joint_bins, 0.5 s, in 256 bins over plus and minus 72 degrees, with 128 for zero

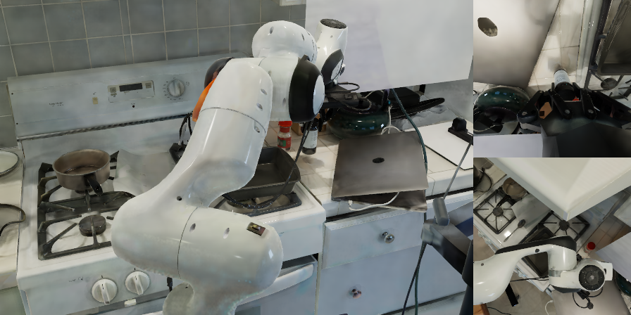R joints -21 52 -3 -60 13 124 -40, 776 -288 116, 25 6 -97, -21 98 1, 45. Camera -571 -57 748, 88 -1 -48, -1 -100 0

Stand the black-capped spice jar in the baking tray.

130 115 127 120 127 123 131 14
